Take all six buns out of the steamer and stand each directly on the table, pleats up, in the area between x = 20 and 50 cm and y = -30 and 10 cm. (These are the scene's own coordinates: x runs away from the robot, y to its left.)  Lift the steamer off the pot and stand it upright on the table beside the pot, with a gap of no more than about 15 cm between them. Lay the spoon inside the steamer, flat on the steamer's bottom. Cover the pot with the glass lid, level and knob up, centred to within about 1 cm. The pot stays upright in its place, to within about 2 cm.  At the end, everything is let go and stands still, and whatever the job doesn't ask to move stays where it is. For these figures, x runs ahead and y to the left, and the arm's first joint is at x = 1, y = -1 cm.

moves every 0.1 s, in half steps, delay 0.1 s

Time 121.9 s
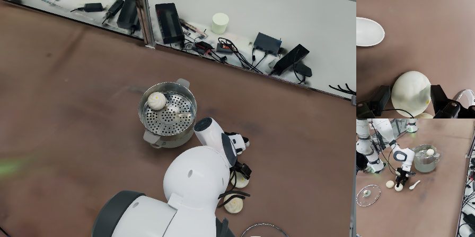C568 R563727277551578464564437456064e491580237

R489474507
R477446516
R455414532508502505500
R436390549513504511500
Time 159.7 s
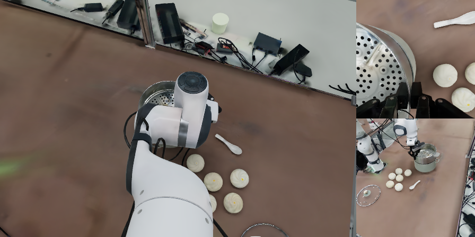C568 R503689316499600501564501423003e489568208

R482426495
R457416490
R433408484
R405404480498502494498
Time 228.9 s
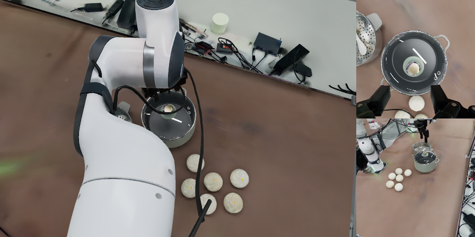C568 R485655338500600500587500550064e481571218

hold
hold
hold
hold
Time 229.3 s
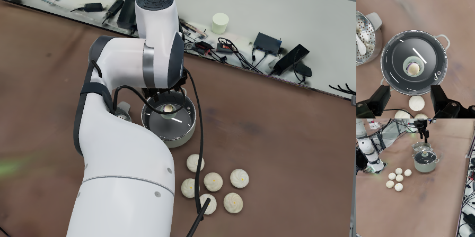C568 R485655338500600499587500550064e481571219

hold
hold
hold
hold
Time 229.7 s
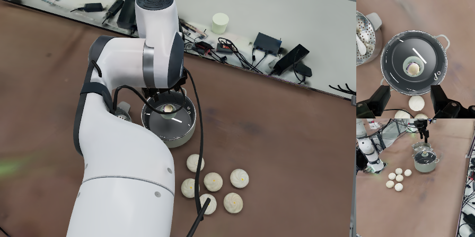C568 R485655338500600500587500550064e481571219

hold
hold
hold
hold
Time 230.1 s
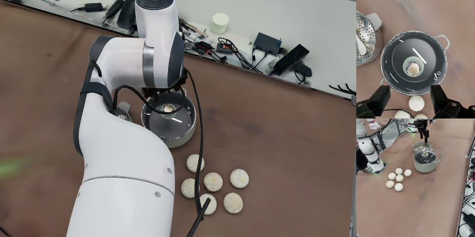C568 R485655338500600500587500550064e481571219

hold
hold
hold
hold
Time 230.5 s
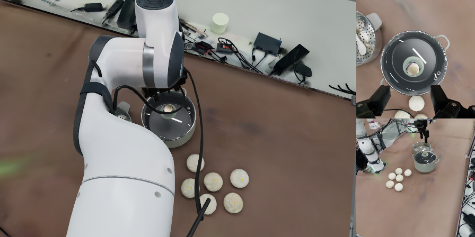C568 R485655338500600500587500550064e481571219

done
